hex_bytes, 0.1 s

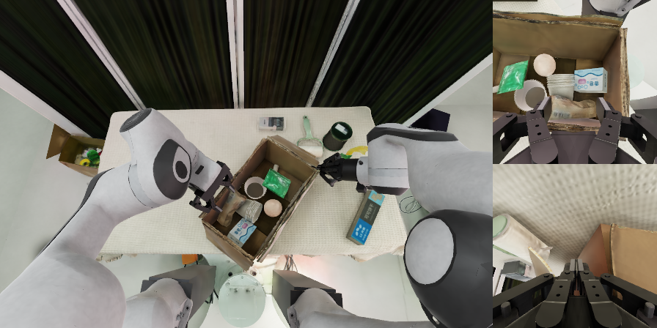R 254 782 279, -69 67 27, -37 -1 -93, 1. L -67 637 138, 41 88 -25, -53 1 -85, 55. Camera 864, -1 93 36, 100 1 0

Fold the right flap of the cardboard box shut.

8007F9822800800800FF07C98457D98158177E8598
